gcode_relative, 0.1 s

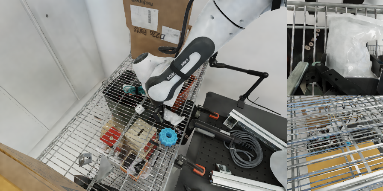R 486 -41 9, -45 -2 -89, -5 100 1, 79. Camera 395 362 679, 31 -54 -78, -87 -49 0

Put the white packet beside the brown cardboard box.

G91 G1 X0.0 Y0.0 Z0.0 A-0.1 B-0.2 C0.0 S38.9
